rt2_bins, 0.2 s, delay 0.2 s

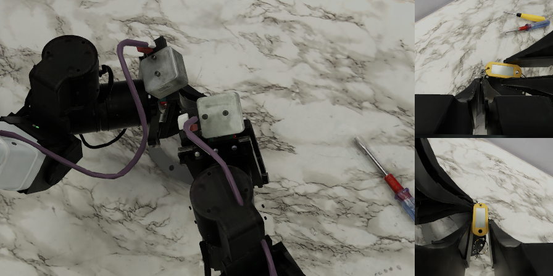R 405 73 112, 89 39 -23, 44 -87 24, 20. L 431 108 99, 57 -81 -17, -82 -58 3, 2. Camera 134 -4 755, 36 14 -92, 37 -93 0

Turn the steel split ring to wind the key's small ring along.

0 126 127 129 128 128 128 255 128 128 128 128 128 128 255
